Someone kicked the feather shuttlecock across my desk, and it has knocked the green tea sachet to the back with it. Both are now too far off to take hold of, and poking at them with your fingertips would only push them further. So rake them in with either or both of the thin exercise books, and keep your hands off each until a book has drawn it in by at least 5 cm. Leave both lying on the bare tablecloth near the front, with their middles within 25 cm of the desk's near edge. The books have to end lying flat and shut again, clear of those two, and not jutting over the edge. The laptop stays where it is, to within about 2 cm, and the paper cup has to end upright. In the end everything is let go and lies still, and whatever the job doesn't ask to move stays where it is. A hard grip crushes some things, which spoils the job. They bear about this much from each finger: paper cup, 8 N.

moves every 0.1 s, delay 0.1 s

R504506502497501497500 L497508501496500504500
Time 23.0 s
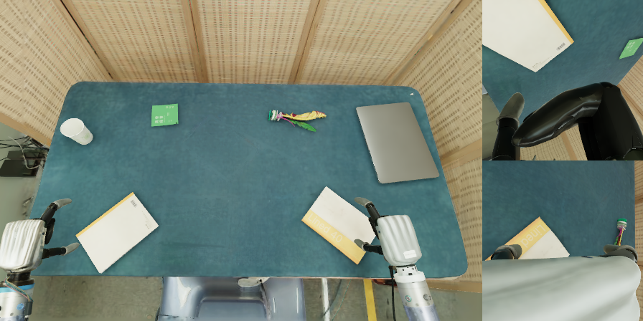C568 R577670277443572540490445583099e614606201 L396667271552574542484460590096e379603196

R508511503494502494500 L494516501492500507500
R515521506489503489500 L489531502485501513500
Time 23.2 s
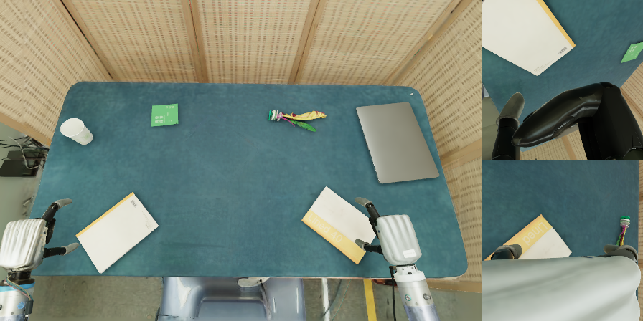C568 R578672277446574539489448585099e614605202 L395669272549577540485462591096e379602197

R520530509485503484500 L484543502480502519500
R525536510481503482500 L482549501476503521500
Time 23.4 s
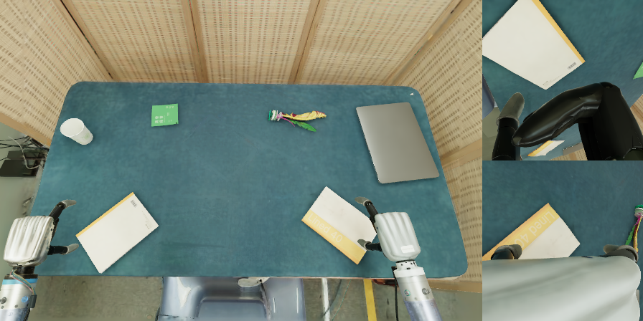C568 R582677278454583533487457589099e614603204 L392676272539587530490472595096e379600200

R526537509479503481500 L481551500474503521500
R528537507478503481500 L481549499475504519500
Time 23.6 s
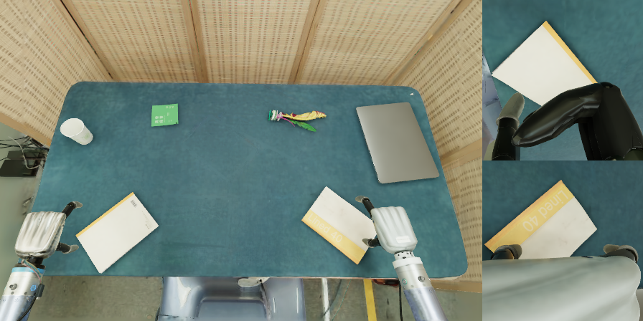C568 R587685280468592521484472595099e614599208 L388687272525596513495488599096e379598205

R527536507478503482500 L482547498475505518500
R527533506479502483500 L485534498481504514500
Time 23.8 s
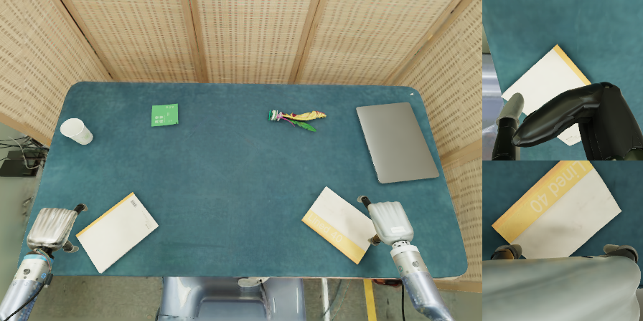C568 R593693281482598507483490598099e613596214 L383697272511599494499506600096e380597211

R525531504480502485500 L492522498488502508500
R519522502485501489500 L496511498494501503500
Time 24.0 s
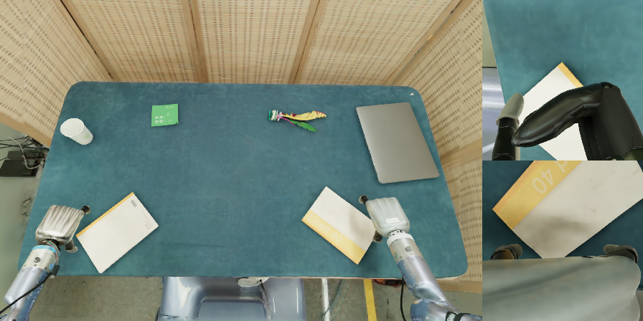C568 R599700282495600492484507598099e610594221 L381703271502598483500517598096e381597216

R510515502489500494500 L500504500
R504507501495500497500
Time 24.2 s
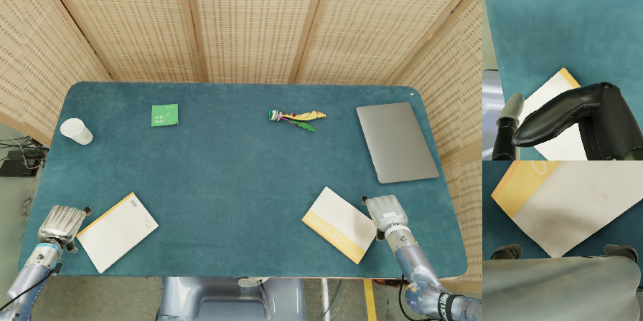C568 R603704282502598482485518597099e608593226 L380705271500598479500521598096e382597218

R501502501
hold
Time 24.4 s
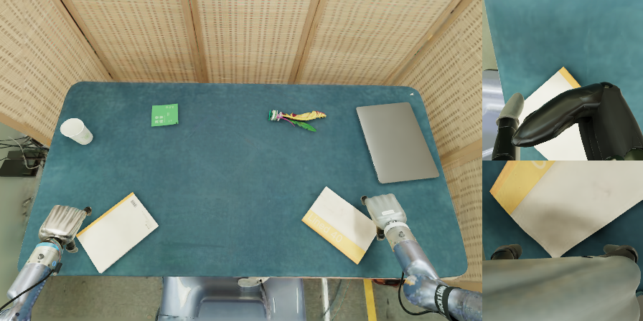C568 R603705283503598480486521597099e607593228 L381705271500598479500521598096e382597218

hold
hold
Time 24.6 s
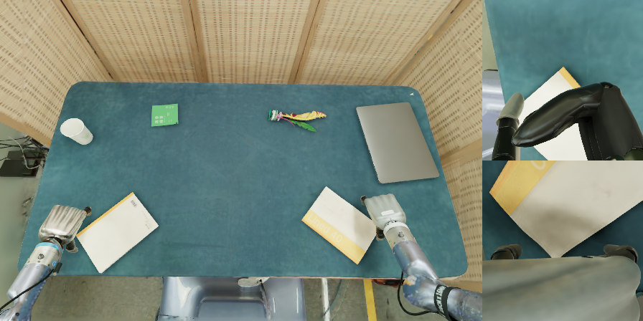C568 R603705283503598480486521597099e606593228 L380705271500598479500521598096e382597218

hold
R500508500 L500508499
R499515499 L500516499
R496515494 L506515494
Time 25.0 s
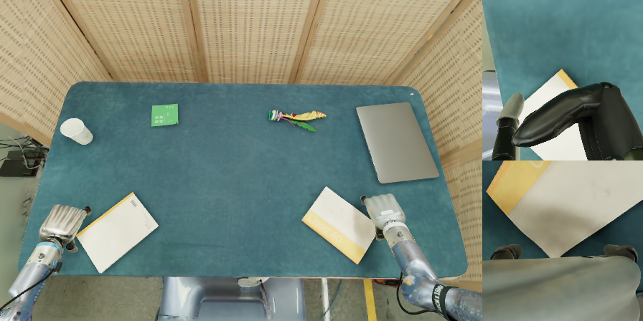C568 R603707283503598480486520597099e606595228 L380706271500598479500521598096e382599218

R494511491 L509510491
R492505483 L510505482
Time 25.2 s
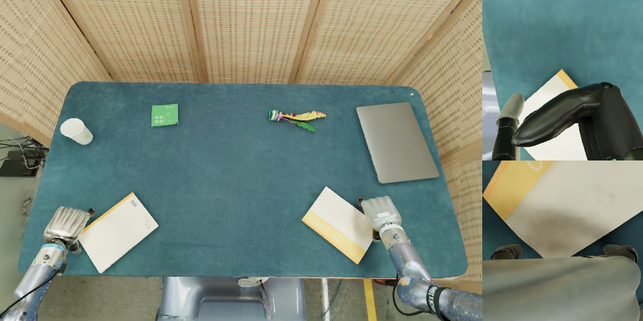C568 R602710282503598480486520597099e606598228 L381709270500598479501521598096e382602217

R491502475 L511502473
R489501468 L513501466
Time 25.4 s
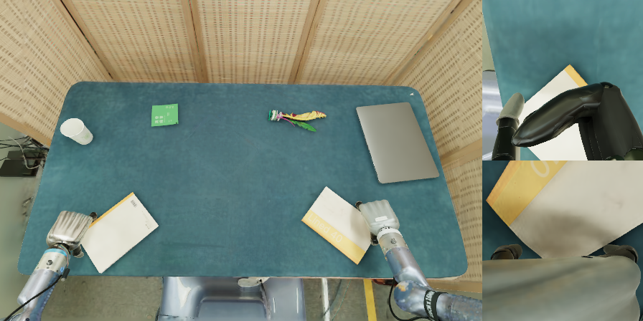C568 R601710278504598480486520597099e607599227 L383710266500598479501521598096e382603216

R488501465499499501500 L516501464
R485501464 L519501464
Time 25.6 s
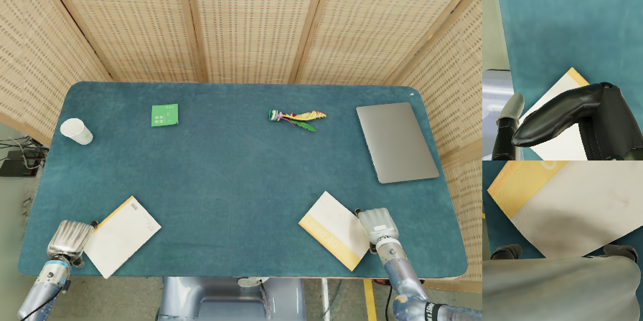C568 R599710272504598480485520597099e608599225 L385710260499598479501521598096e381604212

R485501464 L520501465
R482501465 L523501466
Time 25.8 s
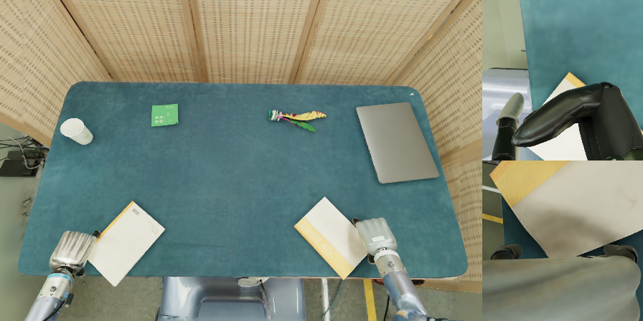C568 R596710265504598480485521597099e609601222 L389710253499598479501521598096e381605208

R481501465 L524501467500500500500
R480500467500499501500 L527501468
